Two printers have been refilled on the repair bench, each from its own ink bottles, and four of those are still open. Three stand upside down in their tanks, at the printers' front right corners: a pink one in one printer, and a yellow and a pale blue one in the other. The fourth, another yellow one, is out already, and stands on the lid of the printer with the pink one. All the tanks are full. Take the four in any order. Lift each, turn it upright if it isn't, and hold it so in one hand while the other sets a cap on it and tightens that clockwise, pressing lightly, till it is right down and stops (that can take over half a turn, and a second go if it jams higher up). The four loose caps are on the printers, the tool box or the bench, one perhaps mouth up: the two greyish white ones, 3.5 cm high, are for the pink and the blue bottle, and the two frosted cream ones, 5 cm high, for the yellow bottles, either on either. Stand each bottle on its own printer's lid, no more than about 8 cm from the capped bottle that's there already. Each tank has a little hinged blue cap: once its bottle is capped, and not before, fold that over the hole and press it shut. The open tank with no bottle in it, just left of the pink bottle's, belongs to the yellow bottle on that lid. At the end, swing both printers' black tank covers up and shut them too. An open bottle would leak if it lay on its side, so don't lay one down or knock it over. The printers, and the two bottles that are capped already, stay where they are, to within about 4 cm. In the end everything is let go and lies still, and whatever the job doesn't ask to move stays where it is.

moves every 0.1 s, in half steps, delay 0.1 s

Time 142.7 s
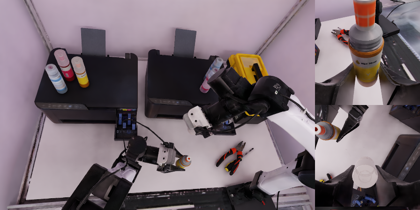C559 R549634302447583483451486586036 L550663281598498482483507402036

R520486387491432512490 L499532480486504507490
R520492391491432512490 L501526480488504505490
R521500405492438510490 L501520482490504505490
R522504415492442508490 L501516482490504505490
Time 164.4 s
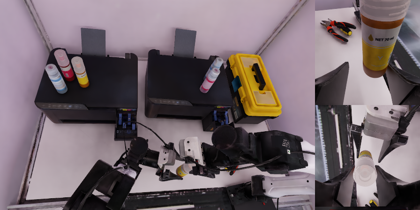C559 R545639275438578499497499600037 L550668278598500480480498402062

R541450520491516486490
R561462553491532480490
R576478578491546476490 L500500500498500500500
R582492612495558474490 L500502502496496502500
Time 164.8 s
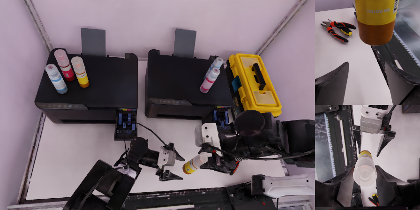C559 R550625278435576500505504600037 L550668278598500480480499402062

R581500634501566476490 L498502504492494504500
R576504654505570478490 L495504512486486507483
R572506666509570480490 L493502520479478511483
R574508668507570482490 L488496535471466515474
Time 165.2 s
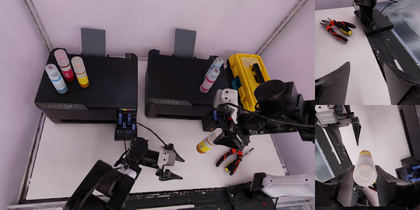C559 R561619296440578519536505593037 L550668278598501481481497402052

R578508666507570482490 L484490549467456518486
R584508664507570484490 L473492565457444524477
R590506663507568486490 L466496574446436529486
R594504663511566489490 L456488588440426535479
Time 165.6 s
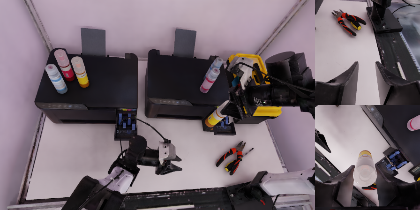C559 R572616319451577540566503575037 L547667283600507499500485401024

R596502665513562489490 L447478597438420537488
R590502663514556491490 L427468598440412541485
R582500664518552495490 L407470591440408545494
R566508654516544499490 L382472574441402549500
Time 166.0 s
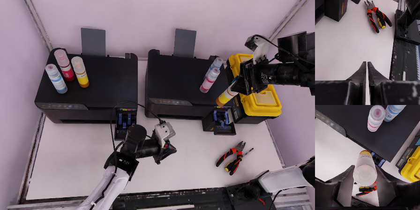C559 R584613338463576554583501555037 L542662295594522526532469411002

R557514641512538501490 L365470557445400553500
R540524620506530500490 L348470536449398556500
R531532604502526500490 L337468524453400558500
R522542579496520496490 L333480510457406560500
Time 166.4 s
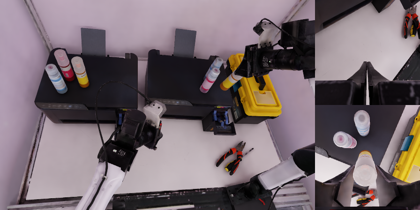C559 R592614357473573563593502538037 L525654308563552557577466446000

R519548561494516494490 L336488498459412560500
R518538547496512492490 L360508491459424554500
R518528537498510492490 L382522488458434548500
R518522533500508492490 L412524492464448540500
